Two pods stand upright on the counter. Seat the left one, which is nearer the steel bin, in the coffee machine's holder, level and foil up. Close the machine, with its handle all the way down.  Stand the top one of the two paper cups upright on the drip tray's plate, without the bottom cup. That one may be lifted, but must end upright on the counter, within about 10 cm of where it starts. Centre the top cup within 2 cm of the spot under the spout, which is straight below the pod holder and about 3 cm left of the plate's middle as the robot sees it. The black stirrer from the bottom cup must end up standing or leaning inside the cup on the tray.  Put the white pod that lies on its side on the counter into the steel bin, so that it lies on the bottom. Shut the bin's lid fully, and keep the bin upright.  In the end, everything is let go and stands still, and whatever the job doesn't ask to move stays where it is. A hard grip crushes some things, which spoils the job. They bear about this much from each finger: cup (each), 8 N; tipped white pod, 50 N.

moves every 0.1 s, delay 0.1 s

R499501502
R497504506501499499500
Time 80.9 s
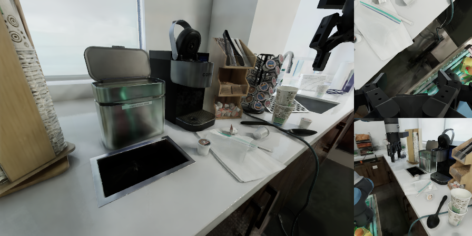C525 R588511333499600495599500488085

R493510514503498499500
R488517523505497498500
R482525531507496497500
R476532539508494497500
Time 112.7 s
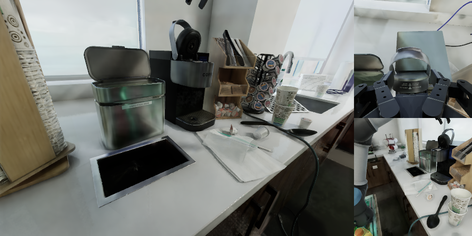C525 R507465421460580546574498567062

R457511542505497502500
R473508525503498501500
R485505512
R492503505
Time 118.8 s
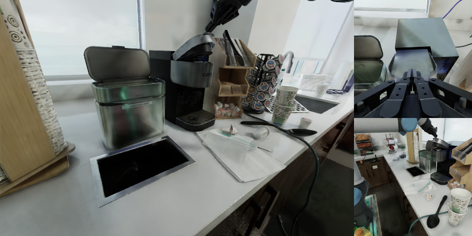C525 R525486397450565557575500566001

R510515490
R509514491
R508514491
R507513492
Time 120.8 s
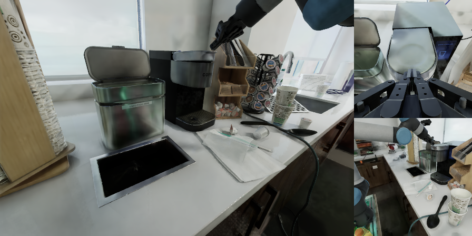C525 R530499392450565557575500566001

R502502498
R502502498
R502502498
R503502498
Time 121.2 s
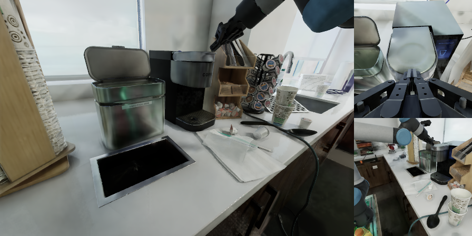C525 R530500392450565557575500566001

R503502498
R503502498
R502502498
R502501498
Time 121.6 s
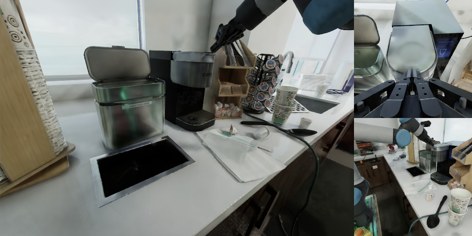C525 R530501392450565557575500566001

R502500498
R501499498
R501498499
R501498499
R501498499
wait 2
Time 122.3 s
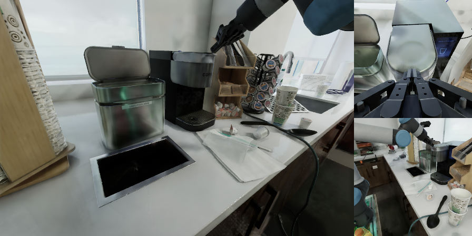C525 R530501392450565558575500566001

R501501500
R500502500
R500503500
R500504500
R500505500
R500505501
R500505501
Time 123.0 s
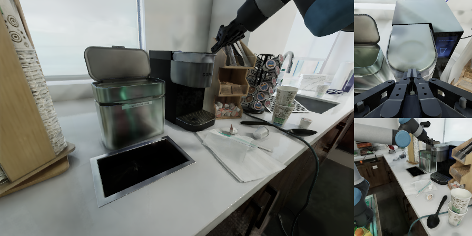C525 R531501391450565558575500566001

R499505501
R499506501
R500500500
hold
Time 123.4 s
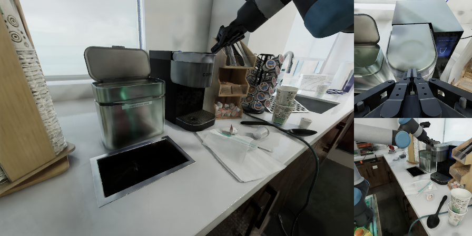C525 R531501391450564558575499566001

R501500499
hold
hold
hold
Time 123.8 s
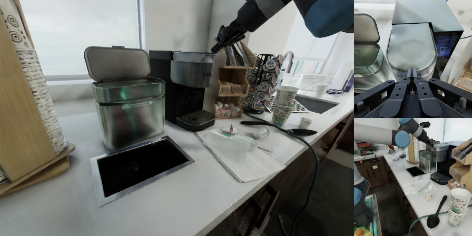C525 R531501391450565558575500566001

hold
hold
R501493499500500500540
R502485498501500500540
R509475494501500500540
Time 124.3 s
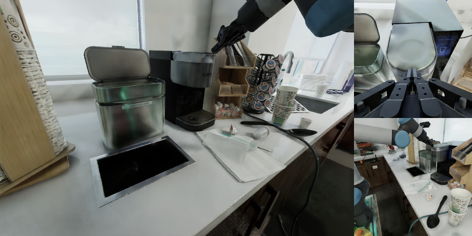C525 R531501391450565558575500566002

R515467490501500500540
R519467488500500500540
R520469487500500500540
R516477490500500500540
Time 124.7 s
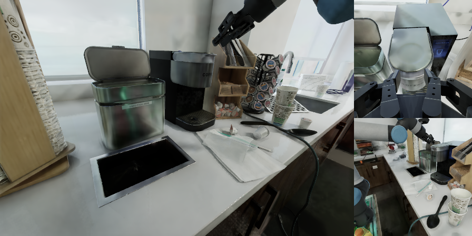C525 R535494389450565558575499566042

R510485493500500500540
R506491496500500500530
R503495498501500501516
R501497499
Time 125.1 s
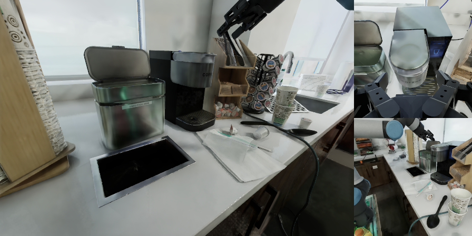C525 R537491387450565558575500566082

R500498500
hold
hold
hold
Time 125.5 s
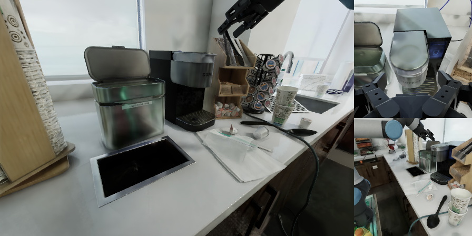C525 R537490387450564558575499566085

hold
R503503503
R513510511500502500500
R527519523501505501500
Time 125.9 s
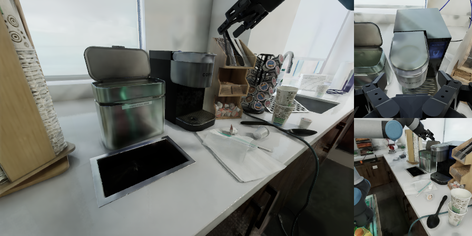C525 R538490387450564558576500565085

R546531536503509502500
R566543547505512502500
R587554553506516503500
R605562554508518503500
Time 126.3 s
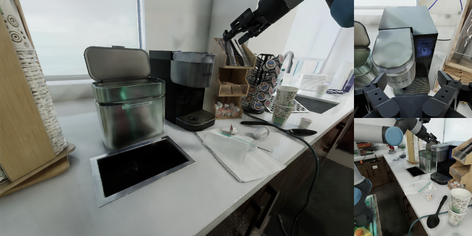C525 R549498396453561564581499559085

R586550541506515502500
R597554535507516502500
R607557527508518502500
R622562520509520501500
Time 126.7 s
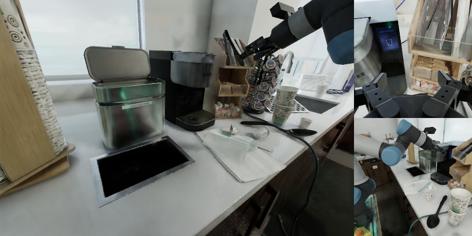C525 R573510407462556574588498547085

R599550512508516501500
R603550503508517500500
R603549493509518499500
R606549483509519499500
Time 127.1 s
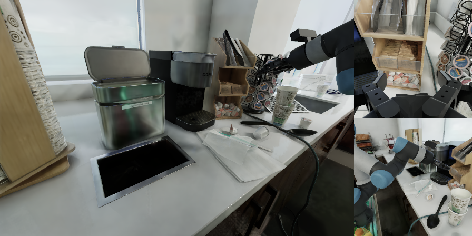C525 R599523409473549583594495533085

R604547475509520498500
R595542469508519498500
R580536467507517498500
R563528470506514498500
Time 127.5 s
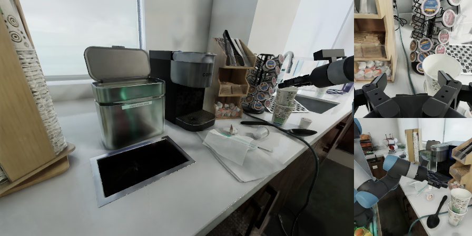C525 R624534404488543589598492517085

R545520476504510498500
R528513484503506499500
R516508491501504499500
R508505495
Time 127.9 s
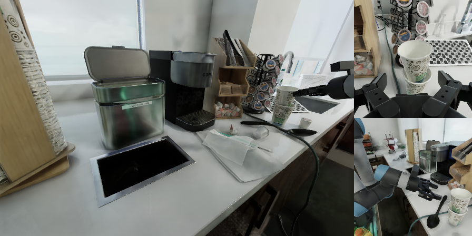C525 R634538398496540592599491509085

R504503498
R502503499
R501502500
hold
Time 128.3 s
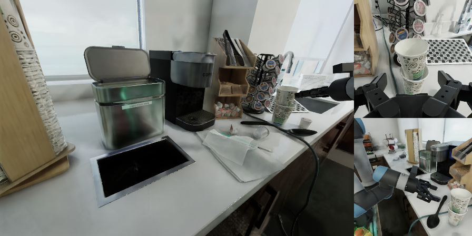C525 R635539397497540592599490507085

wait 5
R501502508
R503508528
R504519553499500498500
R502532574
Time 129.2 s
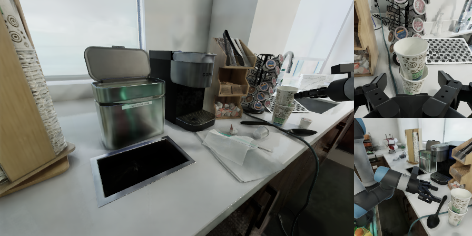C525 R635540401497540591599490508085

R498542583499500497500
R495541573
R495532553
R496520532
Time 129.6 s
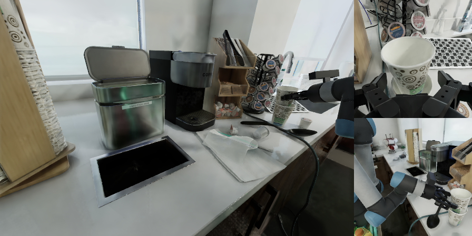C525 R635549419498541591599488508085

R497511517
R499505508
R500501504
R500500502
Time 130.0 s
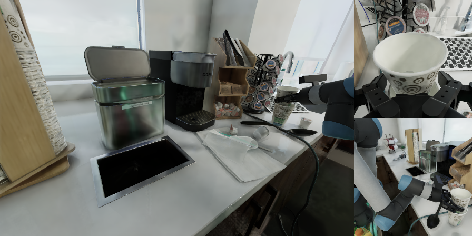C525 R634552423498542591599487508085

hold
hold
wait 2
R500499500500500500493
R500500500500500500493
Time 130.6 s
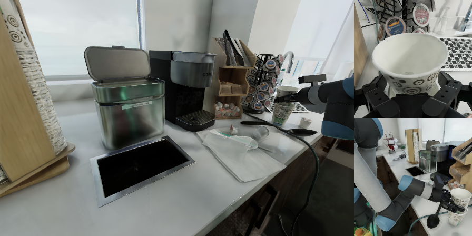C525 R634552424498541591599488508085

R500500500500500500493
hold
hold
hold
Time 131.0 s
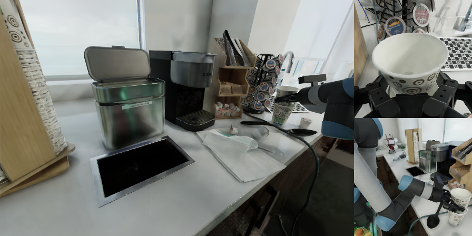C525 R634552424498541591599488508078

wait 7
R499488499
R497476498
R495461498
R494449497
R493445497
R493444497
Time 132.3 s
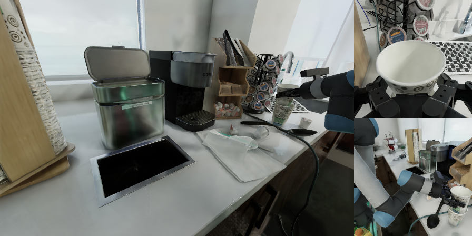C525 R633543423498541591599488508078

R495458497
R496471498
R498484499
R499491499
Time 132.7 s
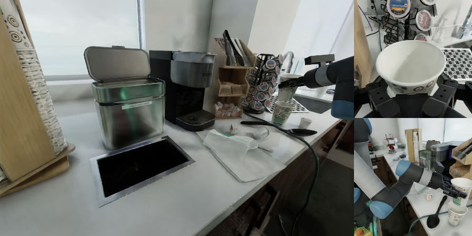C525 R632533423498541591599488508078

R499495500
R499497500
hold
hold
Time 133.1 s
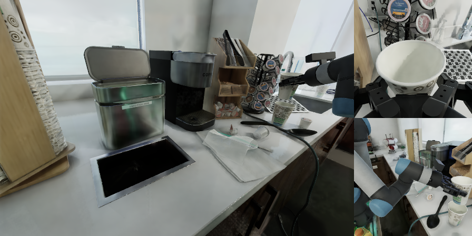C525 R632532423498541591599488508078

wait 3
R479506498499495500500
R424518489497481501500
R352534469494463502500
R362532469494466502500
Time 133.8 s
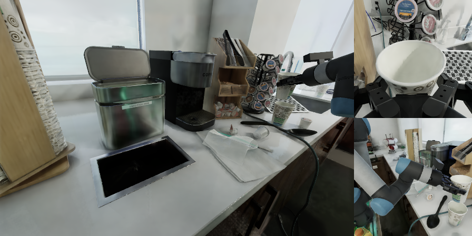C525 R622534422490542590598488516078

R391527473495473502500
R359533448493463503500
R391527456495471502500
R349535424493459503500
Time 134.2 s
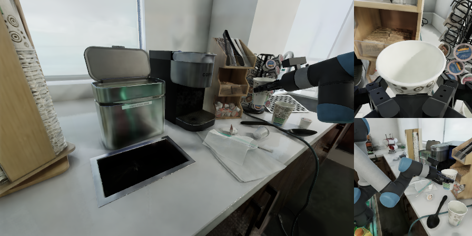C525 R589541413465546582590491544078

R382528435494467503500
R413522448496476502500
R405523433495472502500
R415521434495474502500
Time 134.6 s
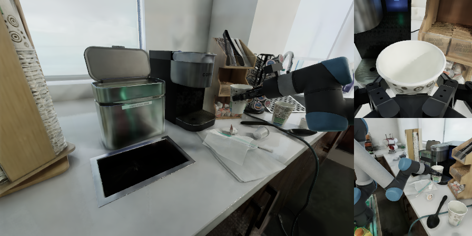C525 R562546399444548568576495565078

R432517445496479502500
R454513461497485501500
R475509477498492501500
R487506488499496500500
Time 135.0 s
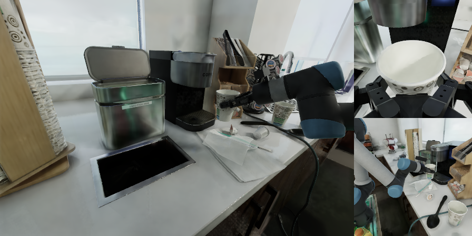C525 R546549387433548557564498577078

R494505493
R497504496
R499503498
R500502499
